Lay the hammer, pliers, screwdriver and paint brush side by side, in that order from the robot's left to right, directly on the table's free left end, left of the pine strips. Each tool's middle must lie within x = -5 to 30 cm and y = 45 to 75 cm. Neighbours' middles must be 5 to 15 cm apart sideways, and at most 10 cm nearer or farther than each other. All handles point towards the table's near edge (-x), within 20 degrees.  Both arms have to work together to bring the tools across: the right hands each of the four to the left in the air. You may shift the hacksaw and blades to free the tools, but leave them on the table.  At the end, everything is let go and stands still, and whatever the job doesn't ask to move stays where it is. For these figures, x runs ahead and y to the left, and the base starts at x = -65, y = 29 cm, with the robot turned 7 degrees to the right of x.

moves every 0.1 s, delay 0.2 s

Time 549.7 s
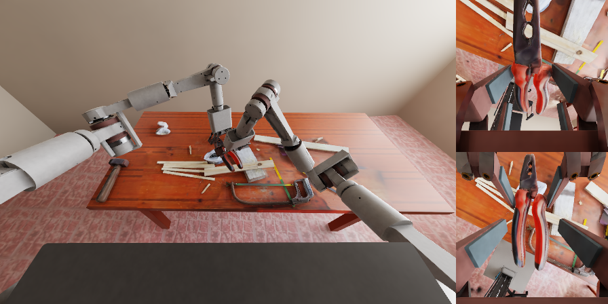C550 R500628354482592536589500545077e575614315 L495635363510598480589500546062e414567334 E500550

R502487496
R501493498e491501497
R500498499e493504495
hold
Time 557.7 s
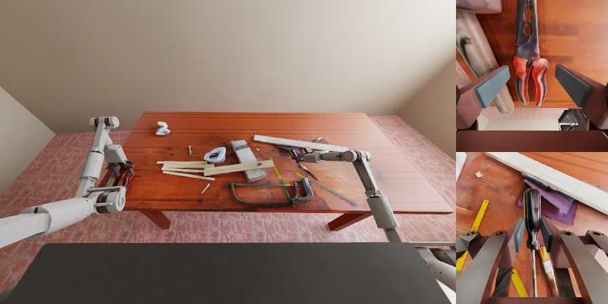C550 R598682394475575562593499538025e636642261 L357688362501598478600500505072e382628299 E500550

R498493505506500503490 L500495500
R498495504504500502490 L500496500
R498495504504500502490 L500497500
R497495505504500502490 L500497501
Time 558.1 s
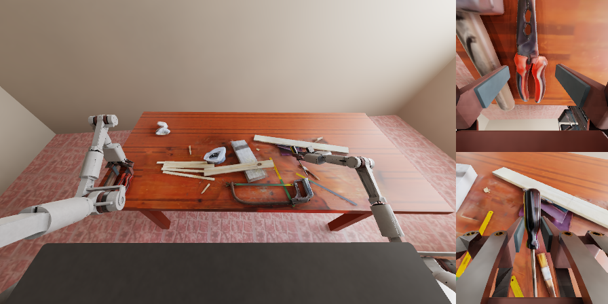C550 R598678396473567569593499537025e636643255 L358686362501598478600500505072e382627300 E500550

R498495505504500502490 L500496500
R499497503503499501490 L500497500
R499498502502500501490 L500498500500500500489
R498496504503500502490 L500498500500500500488
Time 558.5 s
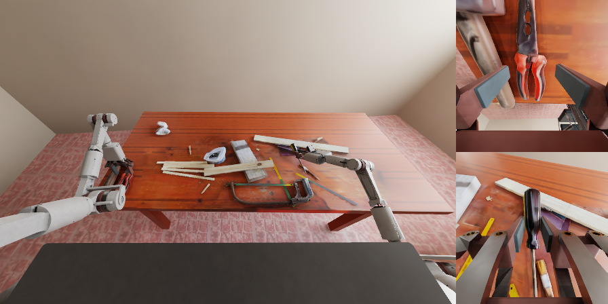C550 R597675397471562573593499538025e636644254 L358685362501598478600500505072e382627300 E500550

R498496504503500502490 L500498500500500500492
R499496503503500501490 L500498500
R499497503 L499498500
R499499502501500501490 L500498500
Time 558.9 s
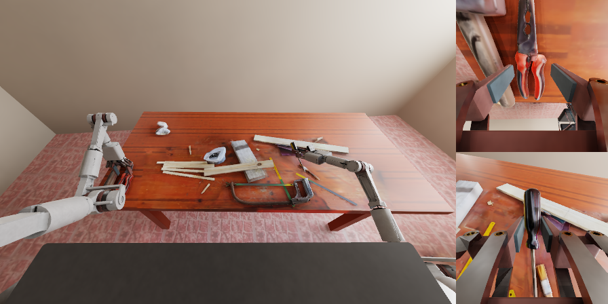C550 R597674399470558576593499538025e636644253 L358684362501598478600500505060e382627300 E500550

R500496500493500498490 L500496500
R500493499485500494490 L500495500
R501487503485500493490 L500494501
R501486504485500493490 L500494500
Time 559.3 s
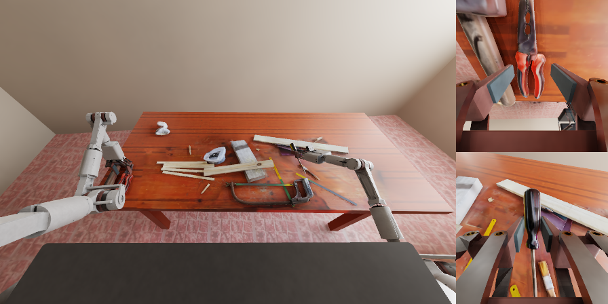C550 R596673398472567569593500537025e635643259 L358682362501598478600500505060e382626300 E500550

R499490504492500496490 L500497500
R498494504
hold
hold
